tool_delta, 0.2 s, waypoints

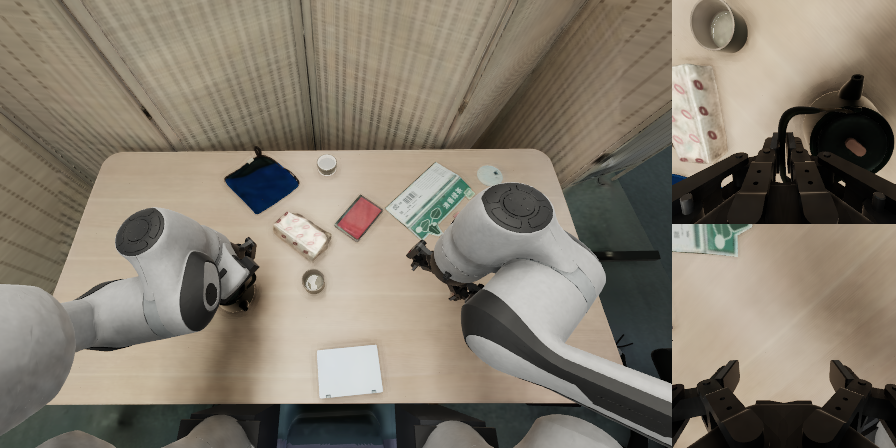R 198 628 163, 0 100 0, 74 0 -67, 85. L -214 685 210, 14 98 15, -68 20 -71, 7. Camera 781, -1 91 42, 100 1 0

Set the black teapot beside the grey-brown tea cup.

R500500500500500500500 L501494470500500500493
